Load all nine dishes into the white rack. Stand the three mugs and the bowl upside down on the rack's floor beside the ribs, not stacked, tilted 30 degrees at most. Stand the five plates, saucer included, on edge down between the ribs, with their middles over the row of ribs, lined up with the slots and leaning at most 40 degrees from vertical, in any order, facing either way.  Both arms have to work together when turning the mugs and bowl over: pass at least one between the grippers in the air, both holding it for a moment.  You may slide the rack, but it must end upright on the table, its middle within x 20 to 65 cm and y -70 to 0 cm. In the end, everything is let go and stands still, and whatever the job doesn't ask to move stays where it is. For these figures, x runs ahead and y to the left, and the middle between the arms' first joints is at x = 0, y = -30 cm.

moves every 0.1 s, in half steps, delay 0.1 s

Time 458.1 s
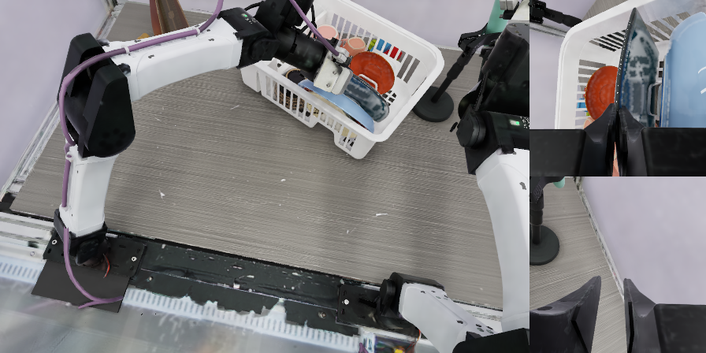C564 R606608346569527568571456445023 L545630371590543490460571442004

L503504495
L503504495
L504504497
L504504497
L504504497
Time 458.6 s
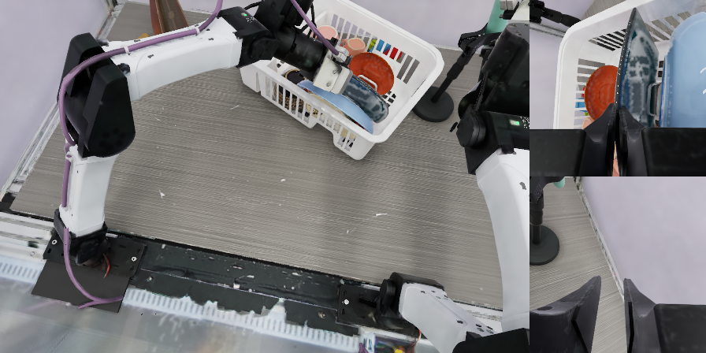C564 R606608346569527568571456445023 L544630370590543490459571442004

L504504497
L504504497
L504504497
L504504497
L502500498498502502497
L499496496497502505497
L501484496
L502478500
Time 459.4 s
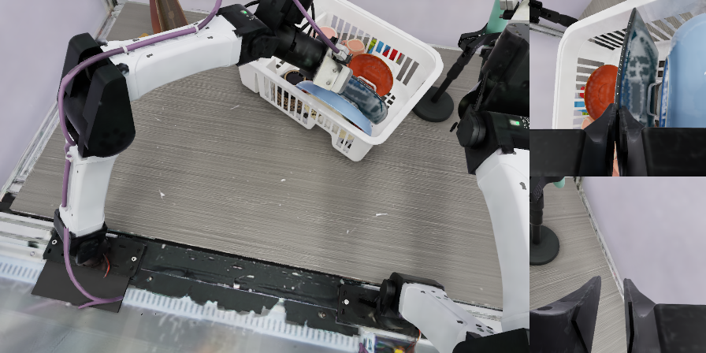C564 R606608346569527568571456445023 L543629369589545488458568440004

L507470503
L509462506
L512454510509500494497
L517448513512500489497
L514450507514500487497
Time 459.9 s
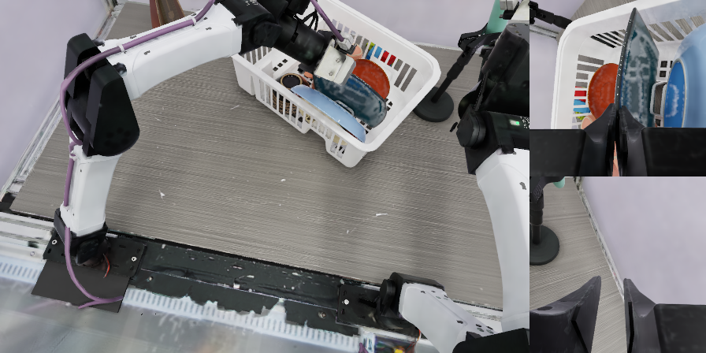C564 R606608346569527568571456445023 L543626369587547487455564437004

L511456502516500487497
L506462497516500489497
L502464489514500489497
L502462489514500489497
L500460492514500489497
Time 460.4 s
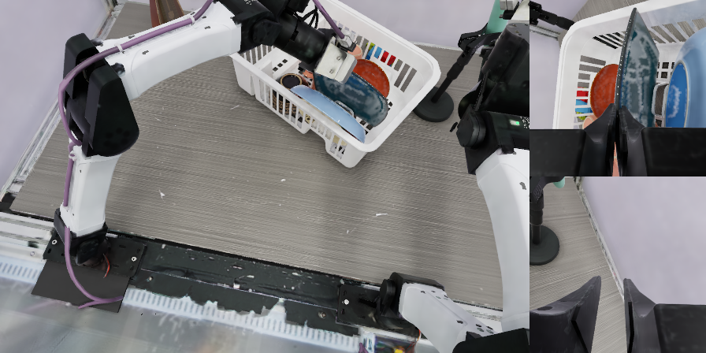C564 R606608346569527568571456445023 L543626368587547487456564437004

L503458493515500491497
L503458493515500491497
L503458493515500491497
L503458493515500491497
L503460495515500491497
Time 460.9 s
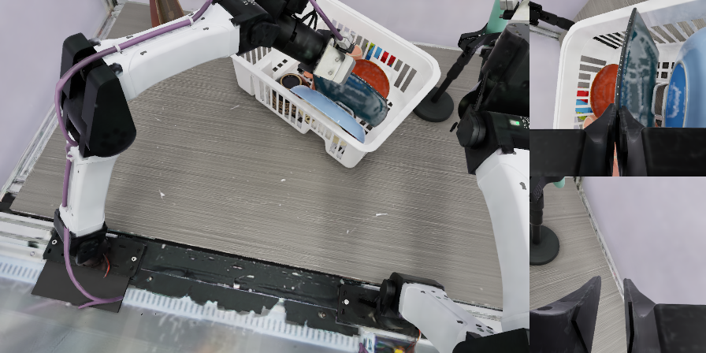C564 R606608346569527568571456445023 L542626368587547487456565438004

L506460499513500491497
L505466505513500491497
L505476513511498492497
L502488520509496494497
L503496528511496496497
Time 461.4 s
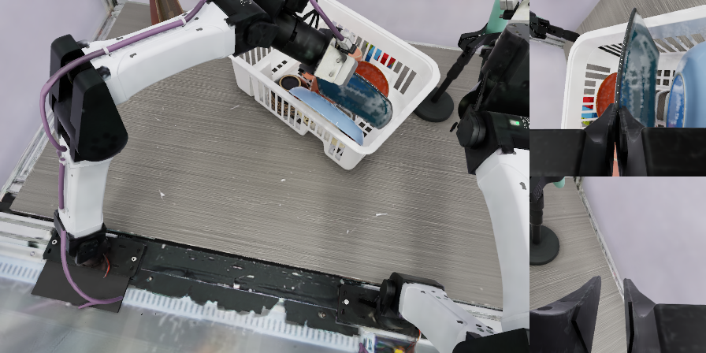C564 R606608346569527568571456445023 L543621362588545484456565438004

L505498536515496495497
L505492538515496493497
L507492535515496493497
L508492531515496493497
L508494529513496493497
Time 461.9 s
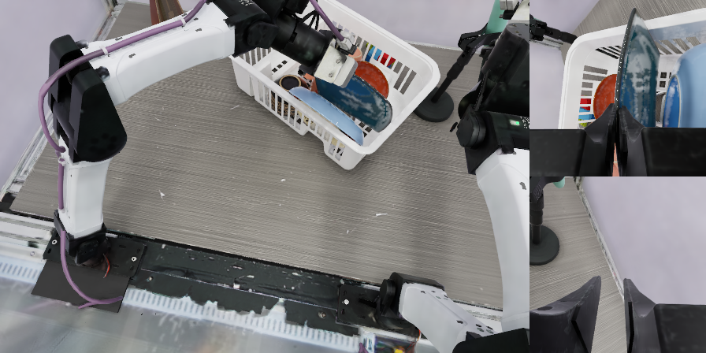C564 R606608346569527568571456445023 L543621363588545485456565439004

L505500524509496496497
L503506516506496499497
L502510508
L502514502
L502516498
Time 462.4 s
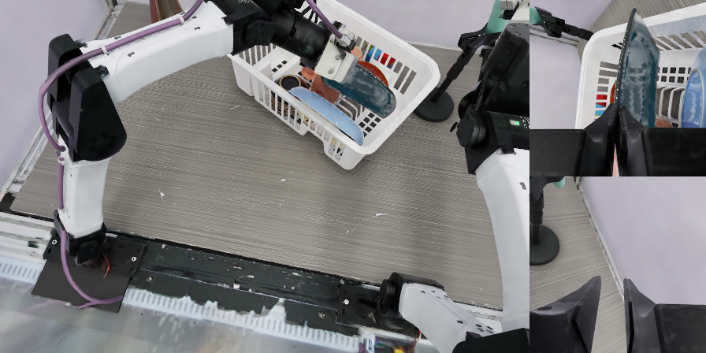C564 R606608346569527568571456445023 L543618366590542489460571442004

L502516498
L501514496
L501512496
L499508496
L500504498
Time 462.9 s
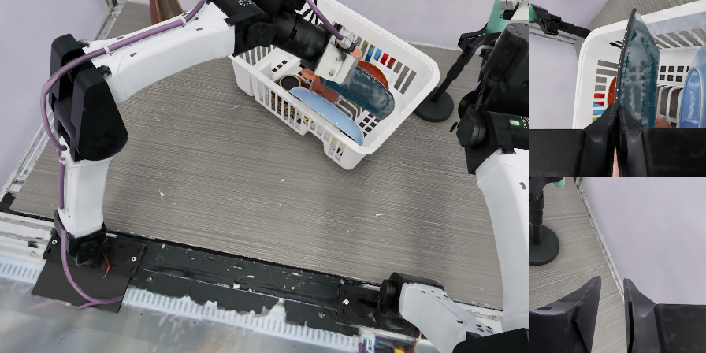C564 R606608346569527568571456445023 L543620367589543489459570442004

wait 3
L495496495498502502497
L492490491496504503497
L487486488496506503497
L485480485498508500497
L484474481500512498497
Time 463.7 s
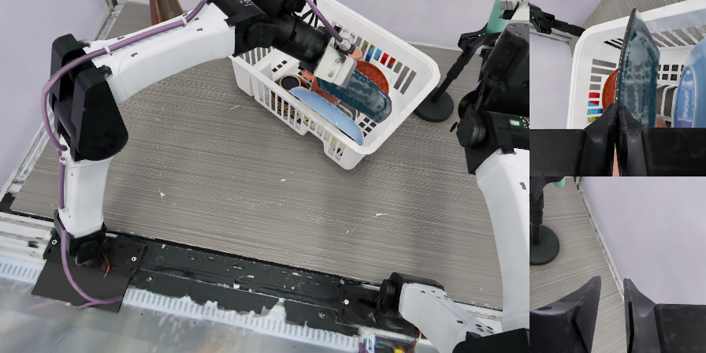C564 R606608346569527568571456445023 L543622366588545488457568441004

L482468479501514496497
L479468476501514496497
L476470472499516496497
L475472468499514496497
L475476468499514496497
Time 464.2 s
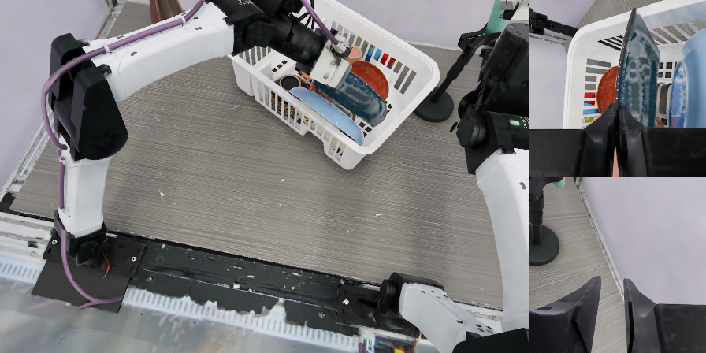C564 R606608346569527568571456445023 L541623365587547485454568442004

L476470470497512494497
L480462469497510494497
L482454469495510493497
L483450467495510493497
L483450467495510493497
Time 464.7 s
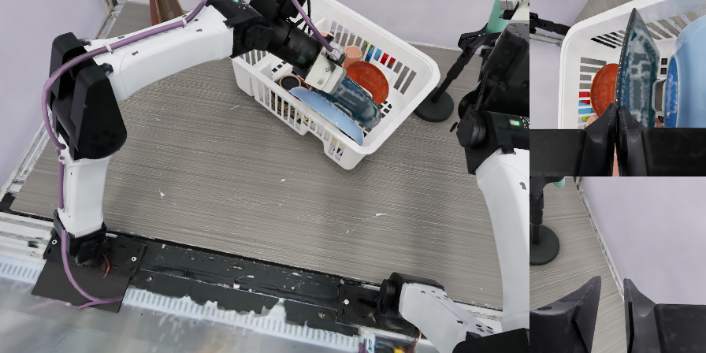C564 R606608346569527568571456445023 L540626366587548485453568444004

L483450467495510493497
L486454468495510493497
L488464470495508495497
L494486479494506499497
L501508494
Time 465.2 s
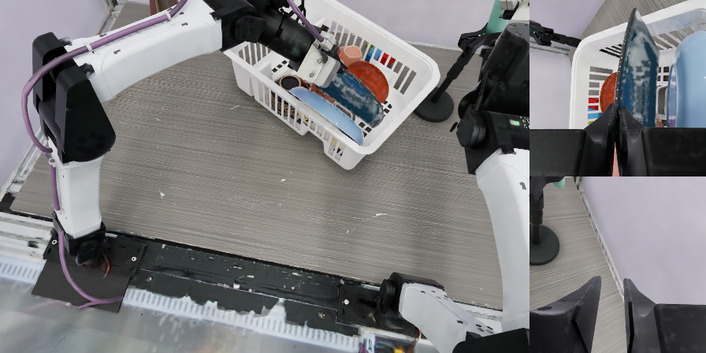C564 R606608346569527568571456445023 L537617361588543479453569445004

L506522509
L507522515501494504497
L507520515
L507520515
L507520517
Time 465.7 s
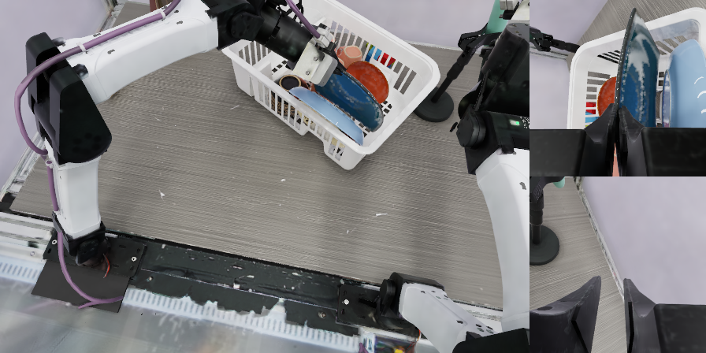C564 R606608346569527568571456445023 L537617360587543478452568444004

L507516517
L507512515
L506508511
L503502506
hold
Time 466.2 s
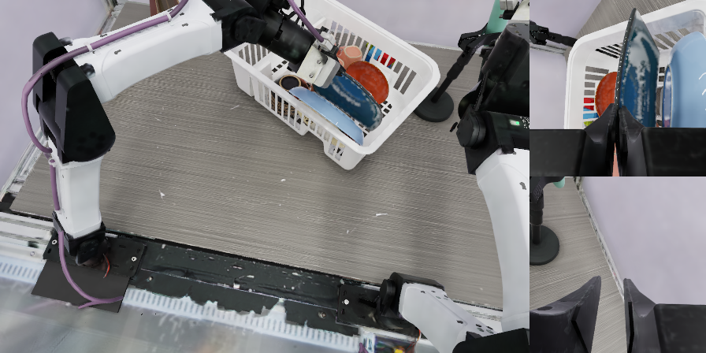C564 R606608346569527568571456445023 L538620362587545481453568444004

L500496500
L500496498
hold
L500498498
hold
hold
L500496498
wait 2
L500500498
L500502498
L500506498
L500510498
L500514498
L500514498
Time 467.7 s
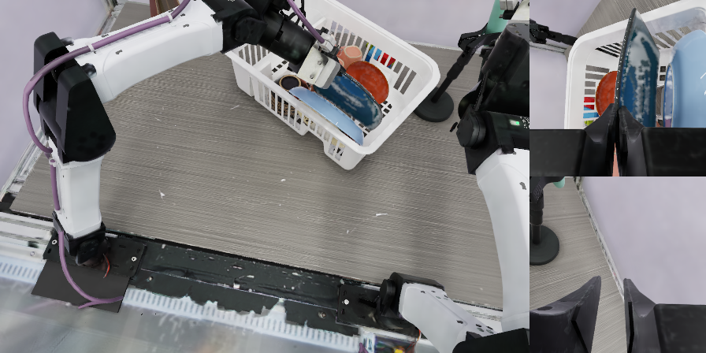C564 R606608346569527568571456445023 L538621362587545481453568444004

L500510498
L500506498
L500504498
L500502498
L500502498
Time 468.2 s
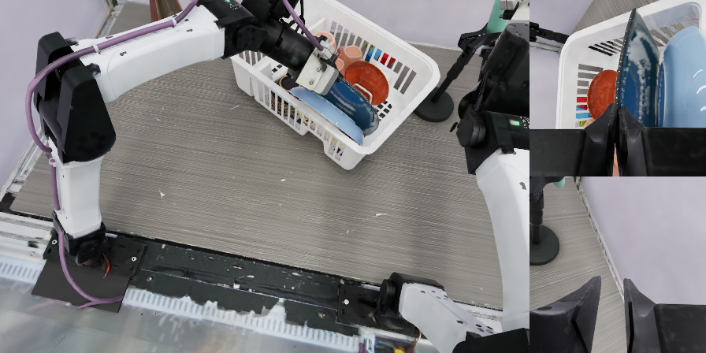C564 R606608346569527568571456445023 L538624362587546481452567443004

L502500498
L502502498
L502502498
L500504498
L500506498
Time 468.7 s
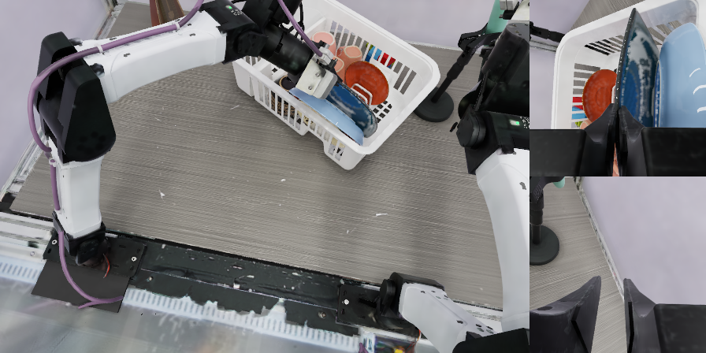C564 R606608346569527568571456445023 L538627362587546481452567443004

L502506498
L502504498503500495497
L502504498503500495497
L500506498
hold
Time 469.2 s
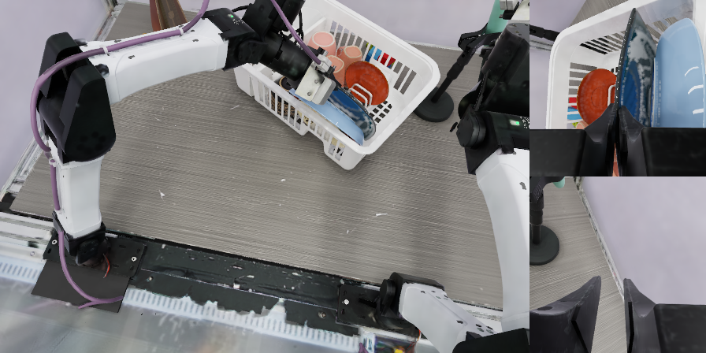C564 R606608346569527568571456445023 L538630362587545481453568444004

L497500494
L495498493
L495498493
L495498493
L495498493
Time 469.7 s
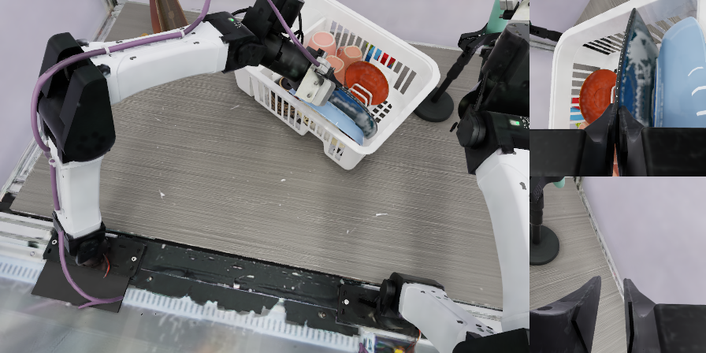C564 R606608346569527568571456445023 L539631363588544482454569445004

L495498493
L495498495
L495498495
L495498495
L495498497
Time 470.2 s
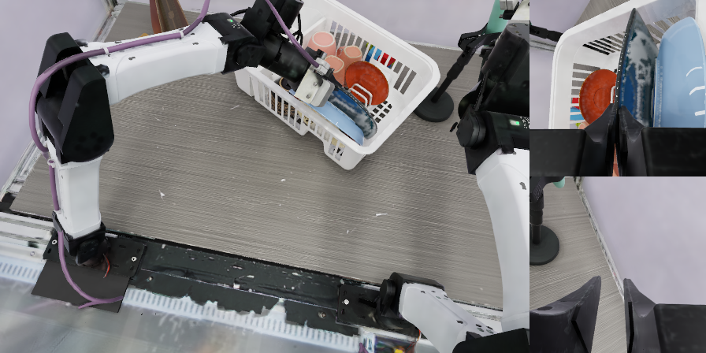C564 R606608346569527568571456445023 L538631363588544482454569445004

L497498496
hold
hold
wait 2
L500500500500500500517
L500500500500500500517
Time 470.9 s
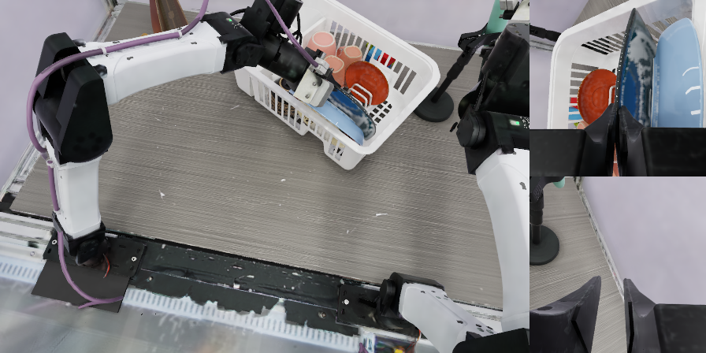C564 R606608346569527568571456445023 L538631362588544481454569444004

L500500500500500500516
L502506502
L502512502
L502514502
L502514502
L502514502
L502512502
L487500484
L469488467497500505500
L453472450497500505500
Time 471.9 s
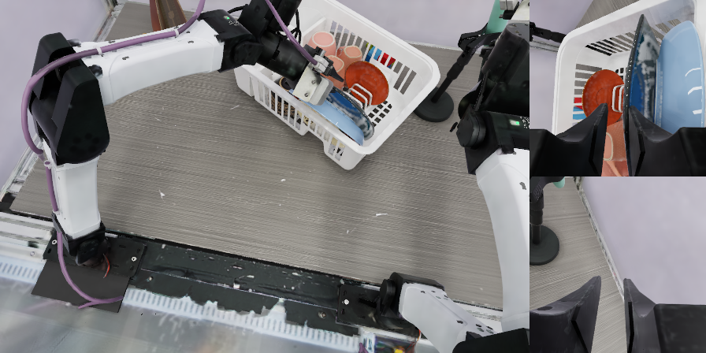C564 R606608346569527568571456445023 L537629361588544482454569445020

L441454436497498505500
L417436459494488503500
L400430487492476502500
L378462555483452505500
L367498612474434511500
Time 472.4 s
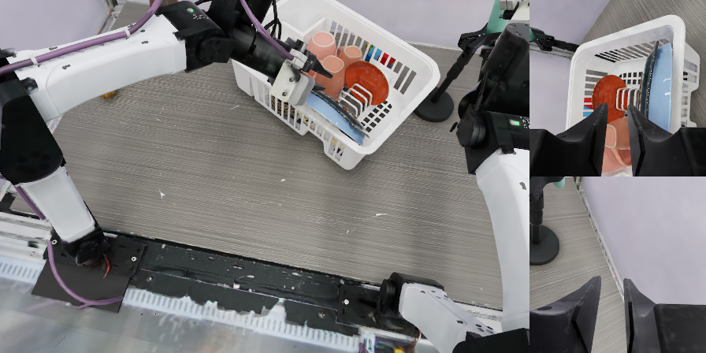C564 R606608346569527568571456445023 L525612353591539485460572444021

L355522643466414513500
L348530640461404510500
L351520605465410507500
L358494587473418499500
L380482573483430497500
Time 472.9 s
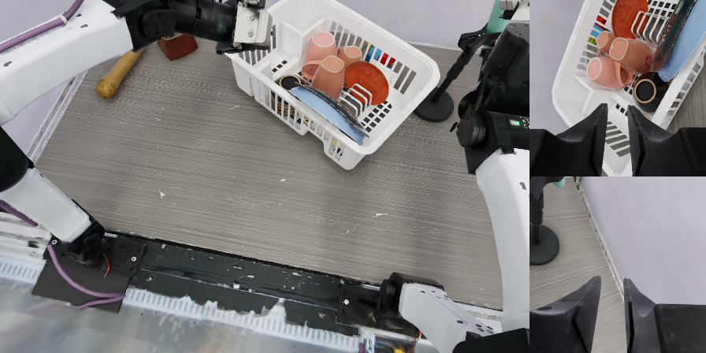C564 R606608346569527568571456445023 L502611375589542520489561422021

L393494566485440499500
L417510555486452503500
L433520544488462502500
L455522529491474504500
L467520519493482504500
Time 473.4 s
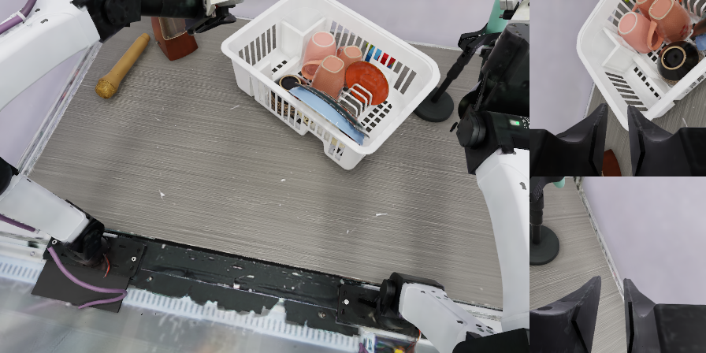C564 R606608346569527568571456445023 L487605385581540542513558420021

L476518511494486503500
L477518509494488503500
L477518509495490505500
L479518508495490505500
L481518506497490505500
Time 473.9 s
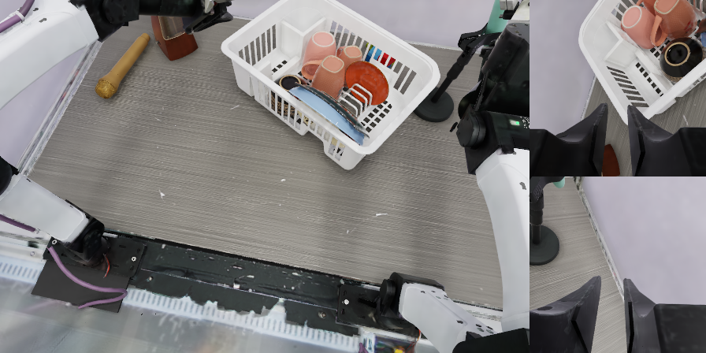C564 R606608346569527568571456445023 L486606386580541545516557420021

L486518503496494503500
L492514500
L498506500
hold
hold
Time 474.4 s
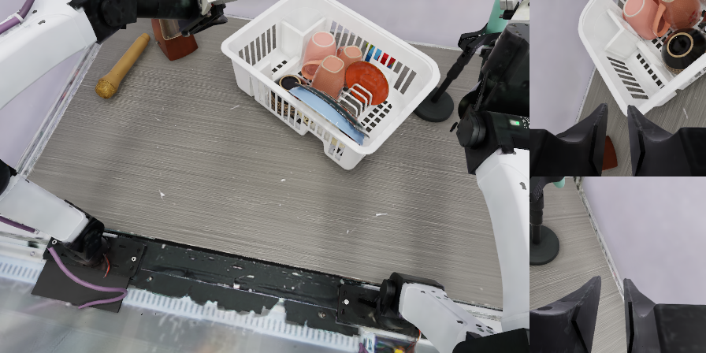C564 R606608346569527568571456445023 L483608387578542547518556419021

hold
hold
hold
hold
hold
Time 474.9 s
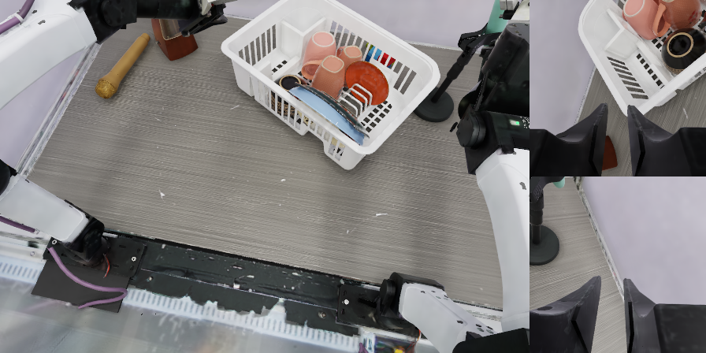C564 R606608346569527568571456445023 L483608387578542547518556419021

hold
hold
hold
hold
hold
